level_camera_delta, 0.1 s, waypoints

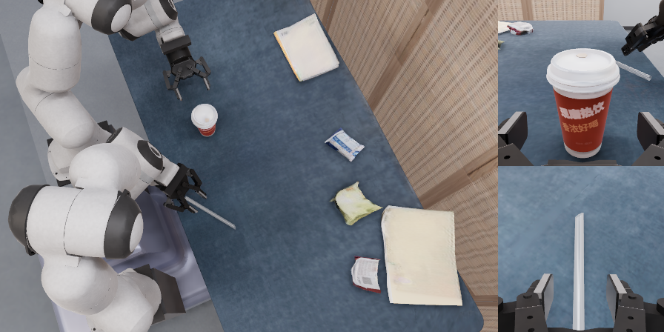R -154 1348 316, 60 71 -36, -52 0 -86, 42. L -170 1307 658, 39 26 -88, -92 0 -40, 85. Camera 1414, 0 95 30, 100 0 0

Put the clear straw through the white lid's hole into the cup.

R501506500501501501500 L500499500499500500501
